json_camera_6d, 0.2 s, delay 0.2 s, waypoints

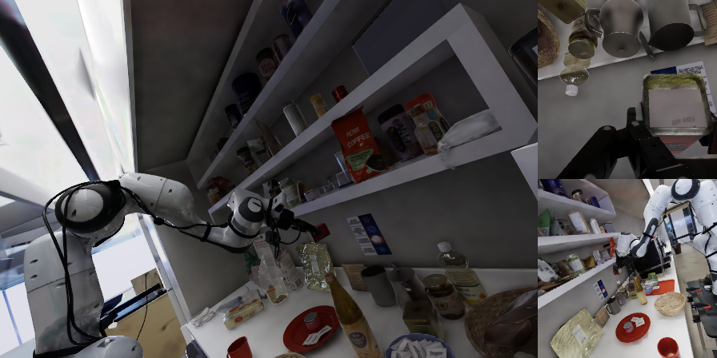R 180 200 806, 91 40 11, -20 19 96, 45. Camera 557, -43 -90 10
{"arm": {"position": [0.180, 0.200, 0.806], "rotation": [-0.364, 0.895, -0.258, -0.201, 0.194, 0.960], "gripper": 0.045}}

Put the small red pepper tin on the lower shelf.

{"arm": {"position": [0.125, 0.090, 0.782], "rotation": [-0.359, 0.867, -0.345, -0.294, 0.246, 0.924], "gripper": 0.006}}
